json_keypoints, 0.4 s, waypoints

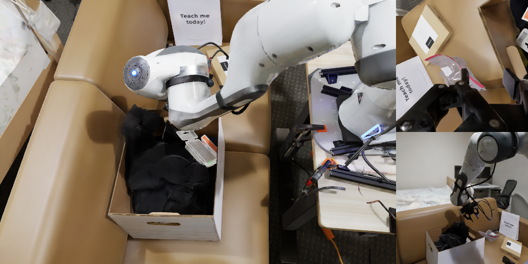R 544 -51 371, -24 -45 -86, 37 78 -51, 48. Camera 478 507 1198, 2 -46 -89, -100 -5 0
{"arm": {"points": [573.2, 2.5, 474.4, 531.4, -77.9, 388.7, 556.8, -25.0, 353.8]}}

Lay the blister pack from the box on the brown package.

{"arm": {"points": [647.8, 85.6, 399.3, 584.1, 22.4, 312.7, 629.3, 59.6, 278.8]}}
